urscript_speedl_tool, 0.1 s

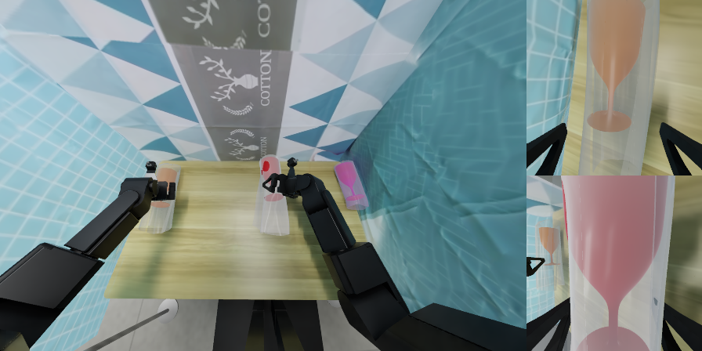R 36 533 253, -66 70 28, 74 67 7, 82. L -427 552 234, -34 91 26, 94 30 19, 98. Base. Camera 667, 0 87 50, 100 0 0

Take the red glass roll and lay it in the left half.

speedl(in_tool([0.000, 0.000, 0.000, 0.00, 0.00, 0.00]), a=5) # right
rq_move(58) # right
speedl(in_tool([0.015, 0.107, -0.055, -0.65, -0.09, -0.07]), a=5) # left
rq_move(0) # left
set_base([0.000, 0.000, 0.00])
